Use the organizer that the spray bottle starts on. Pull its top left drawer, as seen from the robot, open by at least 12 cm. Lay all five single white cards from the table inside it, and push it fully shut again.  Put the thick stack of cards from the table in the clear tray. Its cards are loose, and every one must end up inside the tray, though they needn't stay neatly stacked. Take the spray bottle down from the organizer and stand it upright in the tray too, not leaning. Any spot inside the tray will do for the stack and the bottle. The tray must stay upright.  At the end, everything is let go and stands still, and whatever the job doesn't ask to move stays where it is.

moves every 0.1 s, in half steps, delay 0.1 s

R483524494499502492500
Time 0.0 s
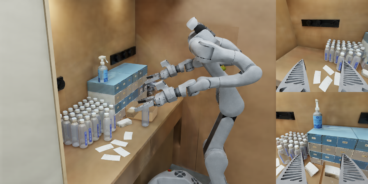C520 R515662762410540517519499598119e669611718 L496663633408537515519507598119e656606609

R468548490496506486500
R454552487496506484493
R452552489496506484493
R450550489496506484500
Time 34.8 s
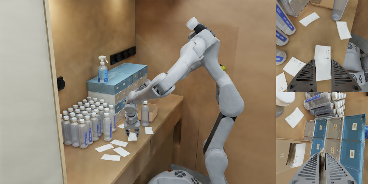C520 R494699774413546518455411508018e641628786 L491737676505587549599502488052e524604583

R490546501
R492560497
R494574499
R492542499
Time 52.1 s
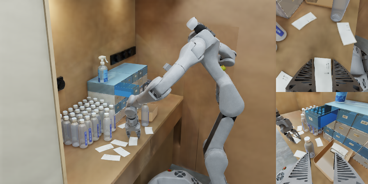C520 R535683769428565478468497595077e665625742 L493747688507586550599502484060e520612594

L499502490498500500494
L501504490498500500494
L501504490498500500490
L499500492500500500494
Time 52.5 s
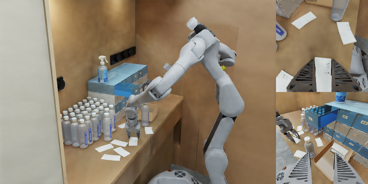C520 R535683769428565478468497595077e665625742 L493747688507587549599502484053e520612593

L499498492
L499496494
L499488496
L502478500
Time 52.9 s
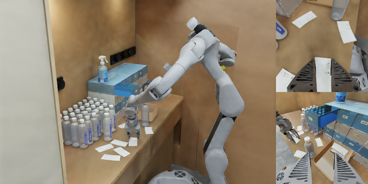C520 R535683769428565478468497595077e665625742 L493747687506587549599502484051e521611592

L500458502
L498444502
L496460501
L496482501
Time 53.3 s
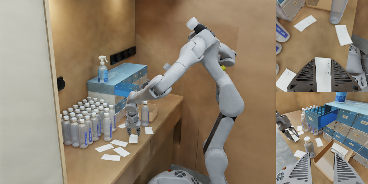C520 R535683769428565478468497595077e665625742 L493740686506587549599502484051e521608590

L500492502
L501494504
L501494504
L500494502
L500496502
hold
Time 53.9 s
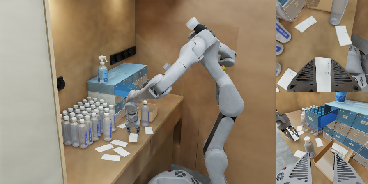C520 R535683769428565478468497595077e665625742 L493739686506587549599502484051e521607589

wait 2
L500510500
L500522500
L502532500
L504534499
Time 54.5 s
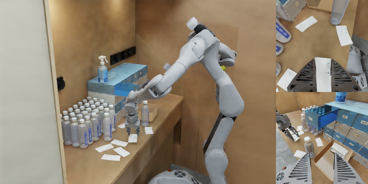C520 R535683769428565478468497595077e665625742 L492741687506587549599502484051e521608590

L502522500
L502512500500500500514
L502506500500500500514
L502506498498500500509
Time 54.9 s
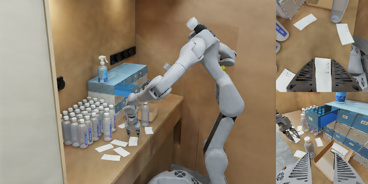C520 R535683769428565478468497595077e665625742 L492744687507587550599501484058e521610591

L502506498
L502504498
hold
hold
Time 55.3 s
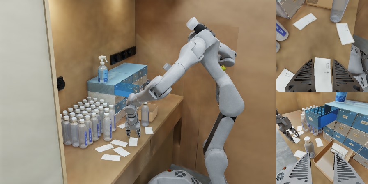C520 R535683769428565478468497595077e665625742 L493744687507587549599501484062e520610591

L500482500500500500507
L500462500500500500507
L496468499500500500505
L496484499
L498494500
